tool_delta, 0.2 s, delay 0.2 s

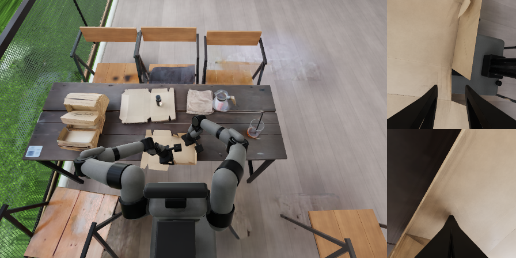R -5 1195 538, -15 99 -6, -84 -15 -53, 0. L -102 1165 411, 45 88 -17, 15 -26 -95, 34. Camera 1210, 2 88 47, 100 -2 0

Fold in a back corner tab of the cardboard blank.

L503503495500500501501
